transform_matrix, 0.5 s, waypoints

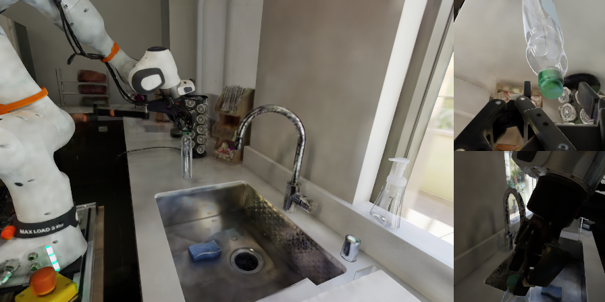R 449 319 234, 37 28 -89, -59 81 1, 55. Camera 169 -626 455, 44 84 -31, 89 -45 6
matrix: -0.717 -0.592 0.368 0.449 -0.522 0.806 0.279 0.319 -0.462 0.008 -0.887 0.234; gripper: 0.055

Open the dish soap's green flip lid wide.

matrix: -0.704 -0.701 0.115 0.455 -0.700 0.712 0.053 0.327 -0.119 -0.043 -0.992 0.250; gripper: 0.050
